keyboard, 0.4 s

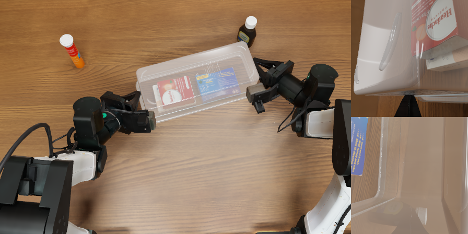R 207 821 435, -66 21 72, -11 -98 19, 0. L -106 830 346, 49 41 77, 11 84 -52, 0. Camera 923, 0 94 33, 100 0 0

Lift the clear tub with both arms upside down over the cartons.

R> f17 L> f17 s1
